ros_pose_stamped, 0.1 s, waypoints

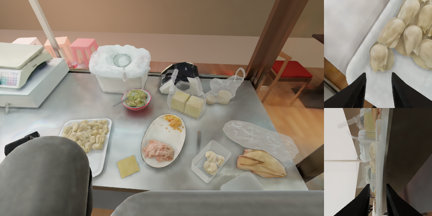R 225 -285 6, 91 41 0, -1 0 -100, 21. L 368 514 66, 32 26 -91, 62 -79 -1, 33. Base. Camera 65 61 681, 71 0 -71, 0 -100 0
right_pose: {position: {x: 0.2246, y: -0.2847, z: 0.0062}, orientation: {x: -0.595, y: 0.385, z: -0.381, w: 0.594}}
right_gripper: {position: 0.0206}
left_pose: {position: {x: 0.3678, y: 0.5136, z: 0.0660}, orientation: {x: -0.924, y: -0.318, z: -0.199, w: 0.074}}
left_gripper: {position: 0.0327}
base: {forward: 0.0000, left: 0.0000, turn_left: 0.000}

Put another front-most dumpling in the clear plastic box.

right_pose: {position: {x: 0.2242, y: -0.2846, z: 0.0057}, orientation: {x: -0.595, y: 0.387, z: -0.381, w: 0.592}}
right_gripper: {position: 0.0218}
left_pose: {position: {x: 0.3754, y: 0.5190, z: 0.0497}, orientation: {x: -0.924, y: -0.318, z: -0.200, w: 0.074}}
left_gripper: {position: 0.0341}
base: {forward: -0.0001, left: 0.0003, turn_left: 0.000}
